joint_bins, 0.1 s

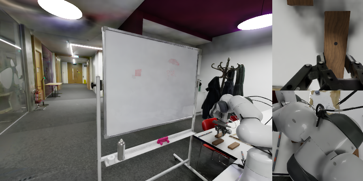R joints -39 61 -23 -73 26 129 22, 609 421 20, 0 0 -100, 1 100 0, 39. Camera -859 -121 665, 49 86 -13, 87 -49 4

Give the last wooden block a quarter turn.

127 129 128 129 128 128 128 16
